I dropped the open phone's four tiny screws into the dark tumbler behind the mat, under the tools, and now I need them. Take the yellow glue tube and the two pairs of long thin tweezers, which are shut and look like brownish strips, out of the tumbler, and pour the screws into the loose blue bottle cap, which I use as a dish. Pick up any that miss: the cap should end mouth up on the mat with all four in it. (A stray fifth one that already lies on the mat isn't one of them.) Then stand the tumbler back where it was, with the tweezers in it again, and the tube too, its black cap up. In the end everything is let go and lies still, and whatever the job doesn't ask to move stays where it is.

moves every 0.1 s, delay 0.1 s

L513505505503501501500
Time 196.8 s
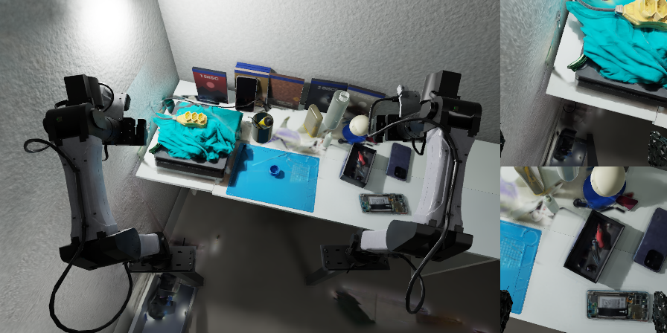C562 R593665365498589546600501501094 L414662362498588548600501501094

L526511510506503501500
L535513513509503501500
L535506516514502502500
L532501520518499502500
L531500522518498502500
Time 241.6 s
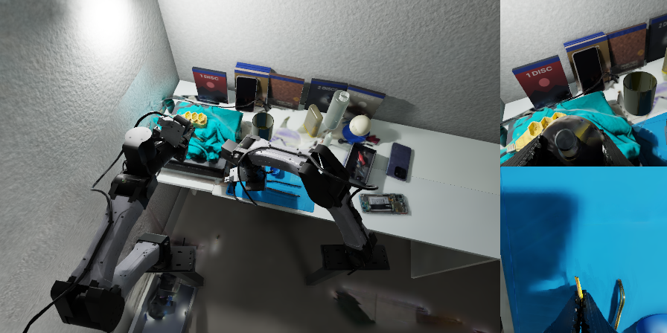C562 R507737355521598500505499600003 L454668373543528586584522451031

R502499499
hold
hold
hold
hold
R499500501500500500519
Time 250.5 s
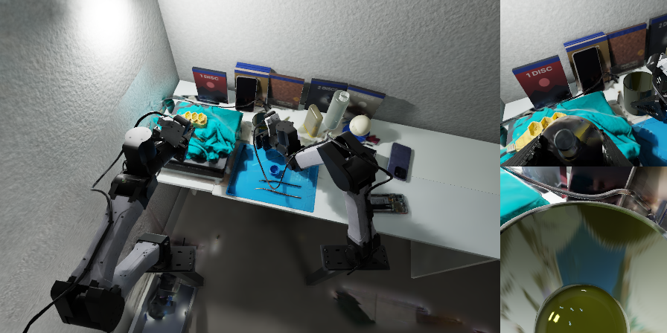C562 R508727415453540579586500551086 L454668373543528586584522451031

R499499500500499500488
R499499500500499500488
R499500500500499500494
R499500500500499500494
R500485498501498498494
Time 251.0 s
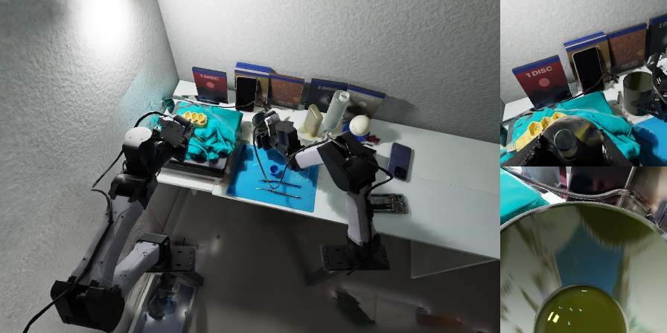C562 R508727415453540579586500551079 L454668373543528586584522451031

R502471496501496496504
R506470491502492490500
R510470486504488486500
R512472486507485484500
R513473485508483483500
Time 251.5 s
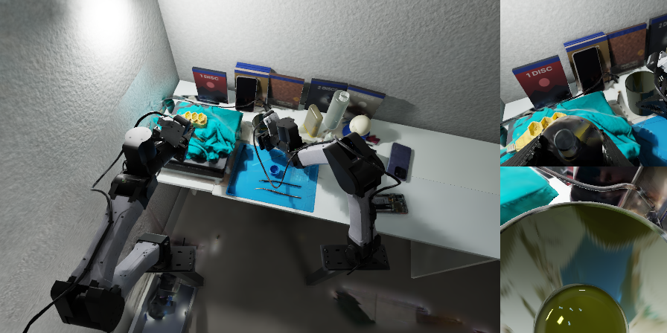C562 R511726412453549573580489558079 L454668373543528586584522451031

R513474483509482483500
R512475481509481483500
R511476480509481483500
R511477481509480483500
R511478481509480482500
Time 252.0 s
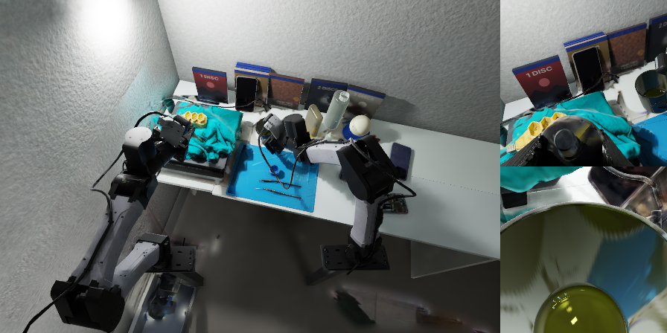C562 R515725407452558566564471572079 L454668373543528586584522451031

R512478481509480483500
R512478480509481483500
R512479480509481483500
R512479481509481483500
R512479481509480483500
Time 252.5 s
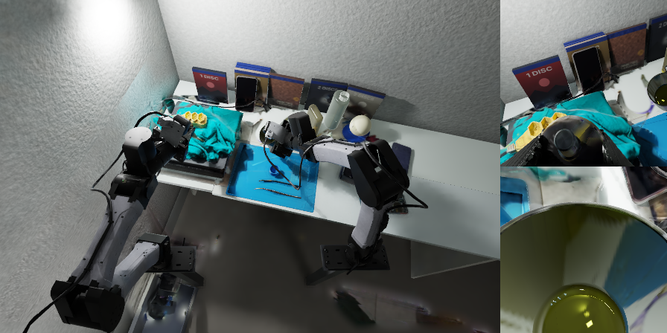C562 R520724400455568557537456582079 L454668373543528586584522451031

R513479482509480483500
R513478482509481483500
R513478483508481483500
R513478484509482482500
R513477486509482482500
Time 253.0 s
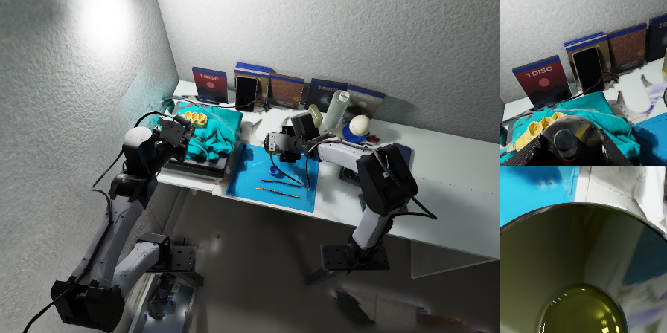C562 R525725393460578548504449586079 L454668373543528586584522451031

R513475488510482482500
R512474488510482482500
R512473489511483483500
R508473494510488488500
R506476494511488488500
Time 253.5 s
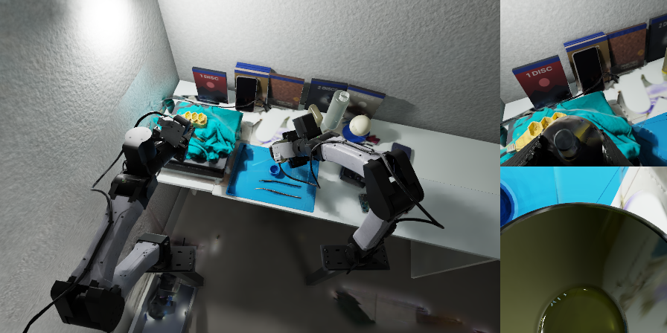C562 R532724387471585543472449581079 L454668373543528586584522451031

R504478493511489488500
R501479494510491490500
R500481494512493491500
R500486495513496490500
R500487496512497492500
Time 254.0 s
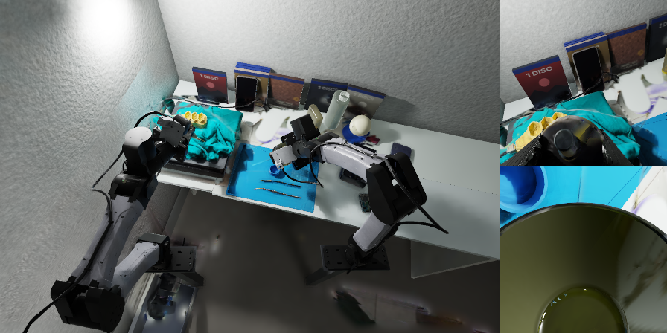C562 R532724385479586546455450574079 L454668373543528586584522451031

R500489498513499493500
R499488501515500494500
R499487503515501495500
R498485504513500498500
R498482506511501500500
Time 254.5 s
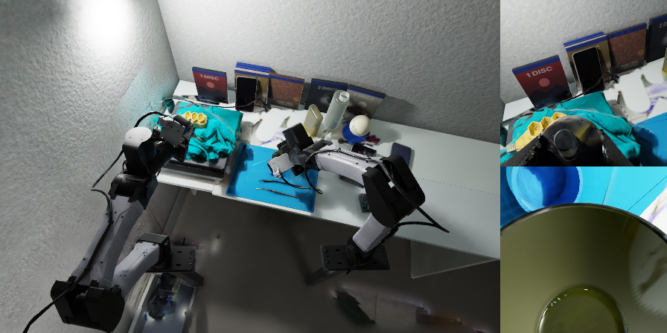C562 R532727382487586550448451570079 L454668373543528586584522451031

R499481506510501502500
R499482504508501502500
R498483503507501503500
R498483502507501503500
R498485502506500503500
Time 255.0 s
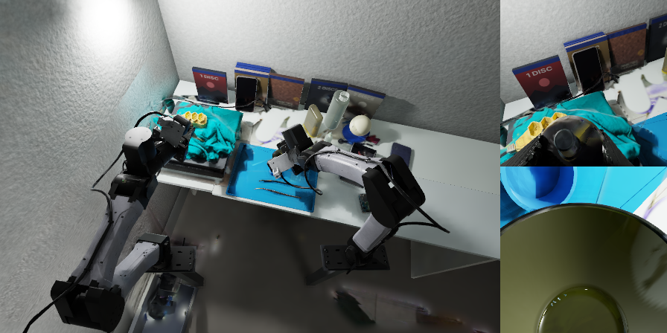C562 R532725383488583554447448568079 L454668373543528586584522451031

R498488502505500502500
R499494502503500501500
hold
hold
hold
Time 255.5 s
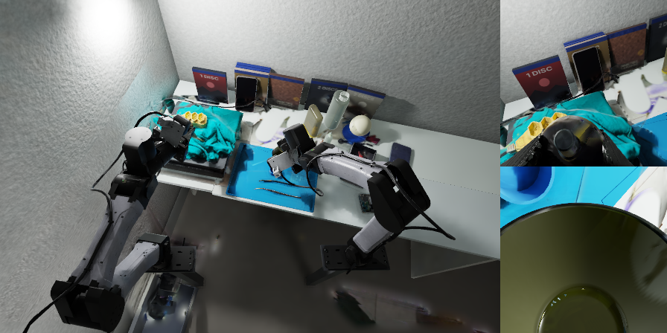C562 R532722384487580558448444565079 L454668373543528586584522451031

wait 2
R497500499503500497500
R495500498506500493500
R494501498509500491500
R495501499510501489500
R500502502510502490500
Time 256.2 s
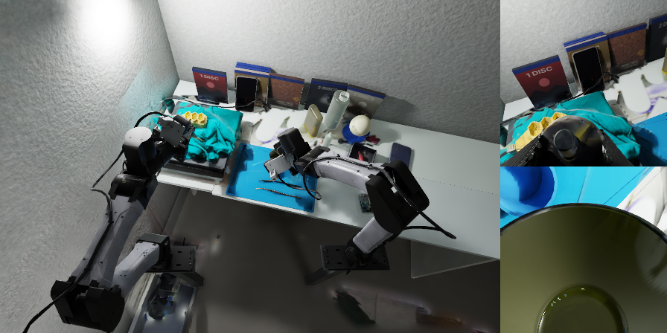C562 R529721382490577563443444560079 L454668373543528586584522451031

R503502504509503491500
R504504504507503491500
R504505503506503491500
R503506502506502492500
R503508502505502492500
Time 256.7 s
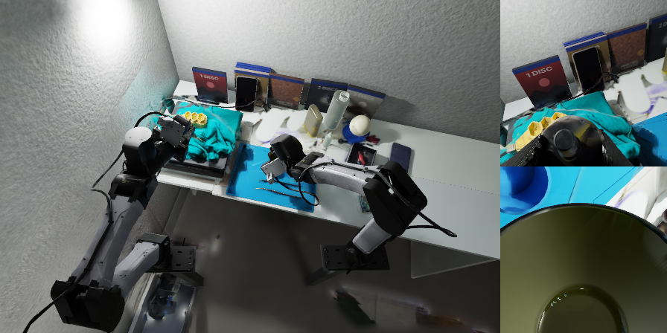C562 R528720382496571570439442555079 L454668373543528586584522451031

R505510501503502493500
R504509502502503494500
R504510502501502494500
R504510502500502494500
R504511502500502495500
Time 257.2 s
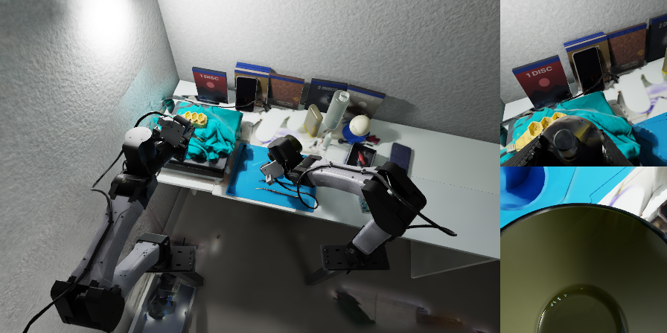C562 R528719382499568574437442552079 L454668373543528586584522451031

R504511502500502495500
R502509501500501495500
R501504500501501496500
hold
R500498500
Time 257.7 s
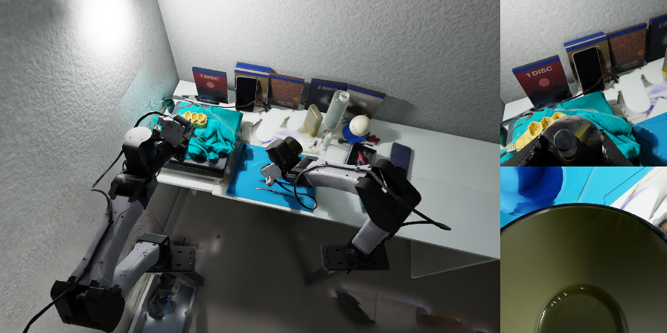C562 R529722382504567574435446553079 L454668373543528586584522451031

R499498501502500499500
R499498500
R499498500502500499500
R499500499
R500500499501500498500
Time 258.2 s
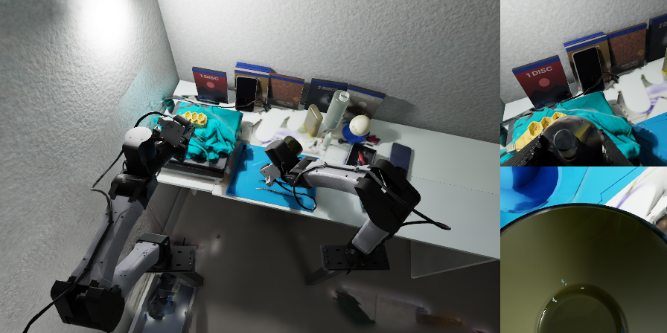C562 R528721382505566575434445552079 L454668373543528586584522451031

hold
R500501499501500498500
R500500499
R500500499502500498500
R500500499
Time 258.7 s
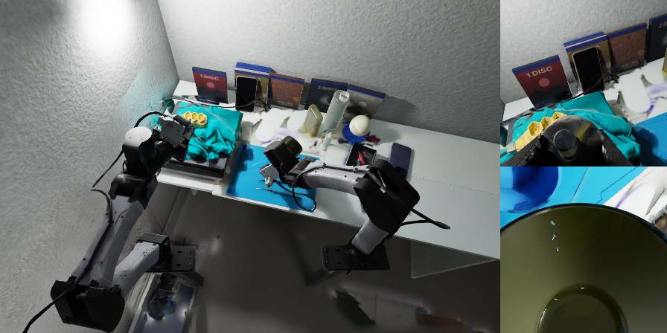C562 R528721382506565576433446551079 L454668373543528586584522451031

R500500499
R501501499501500498500
R501501499
R500501498501500498500
hold
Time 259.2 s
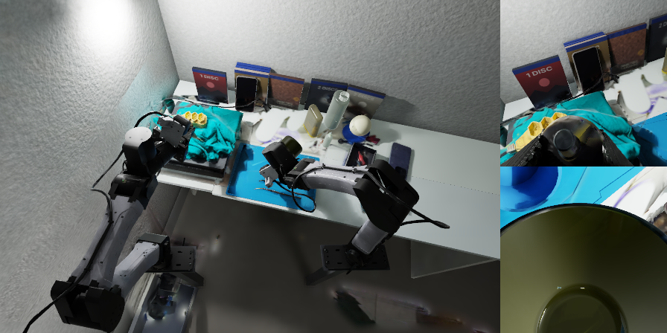C562 R528720382507563577432446550079 L454668373543528586584522451031

R499499499502500498500
hold
hold
hold
R500499499501500499500
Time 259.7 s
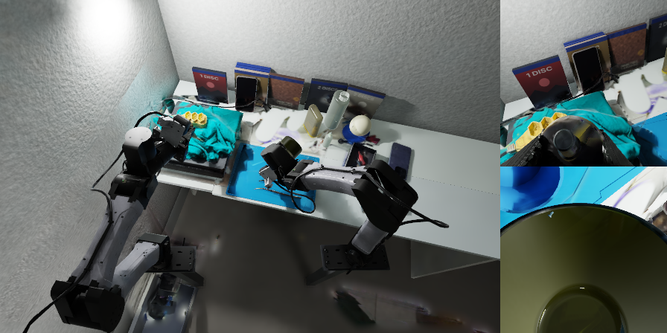C562 R528720382508562578431446549079 L454668373543528586584522451031

R499499499502500498500
hold
hold
R500499500501500499500
R500499500502501499500
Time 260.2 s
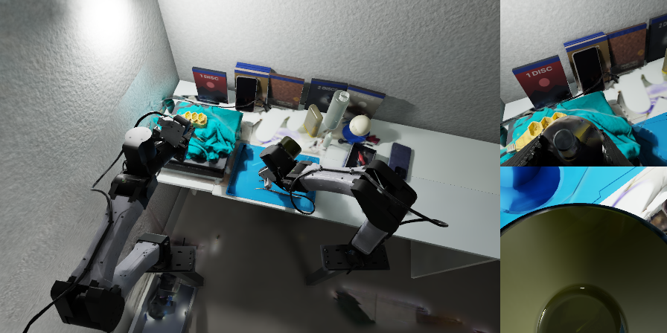C562 R527720382509561579430447548079 L454668373543528586584522451031

hold
hold
hold
hold
hold
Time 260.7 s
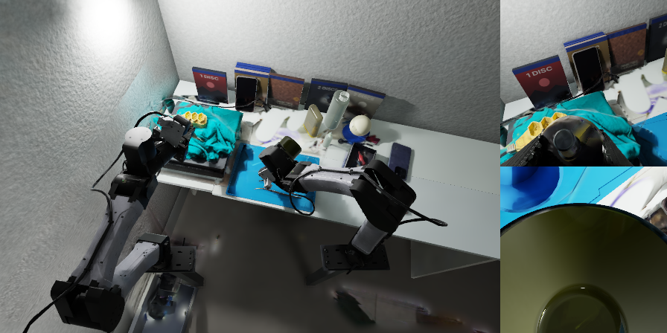C562 R527720381510559580430447548079 L454668373543528586584522451031

R501492501498500502500
R502484501495500504500
R504483503489499510500
R503480505485499516500
R503477509484501523500
R500479508483501525500
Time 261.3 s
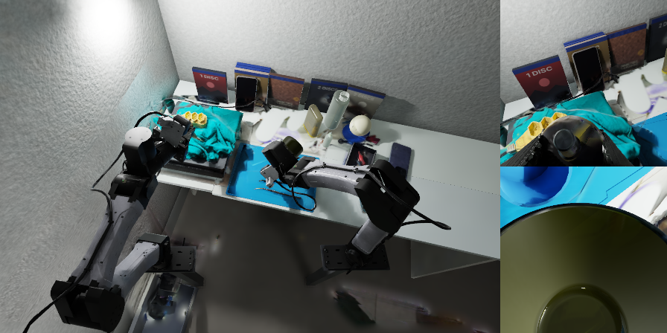C562 R530719383506568573434448554079 L454668373543528586584522451031

R494484506484502527500
R490487505485503529500
R485487506488506530500
R482486509490508531500
R479486512492510532500
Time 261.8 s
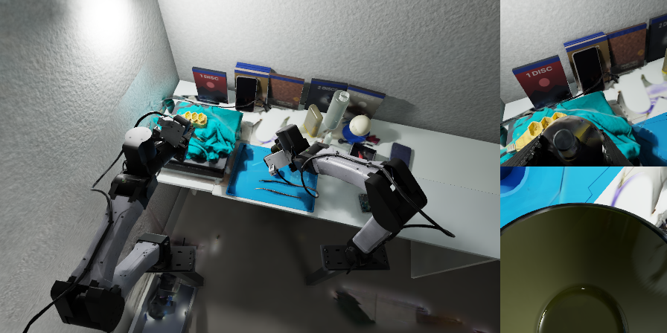C562 R530719386492577563455441567079 L454668373543528586584522451031

R478487515493511532500
R477489517494512532500
R476489520495512533500
R475485522496513534500
R474482524497513534500
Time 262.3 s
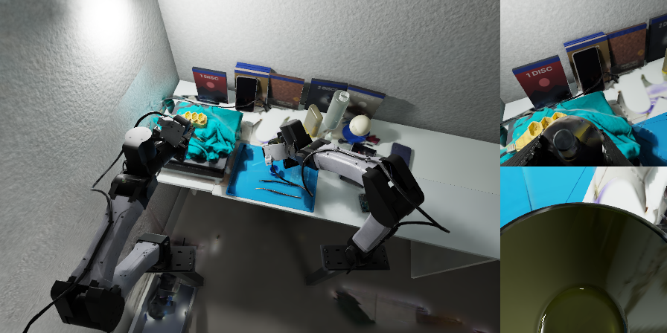C562 R528721389482578560481437576079 L454668373543528586584522451031

R474481524498513535500
R473480525498512535500
R474480525499512535500
R474480525498512535500
R474480524498512535500
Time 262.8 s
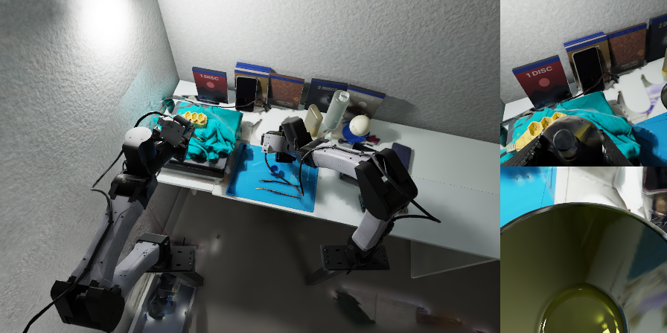C562 R523722396471572563518440578079 L454668373543528586584522451031

R475480524498512535500
R476479524499512535500
R476479525499512535500
R477479524499512535500
R478479524499511534500
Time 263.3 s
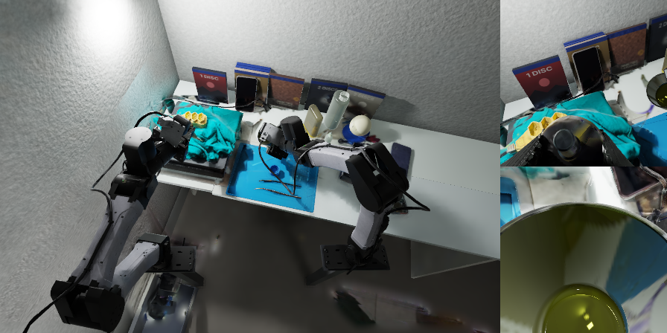C562 R518723401464565567547451573079 L454668373543528586584522451031

R478479524499511534500
R478477524499511535500
R478476525500511535500
R478474525500511535500
R477475525500511535500
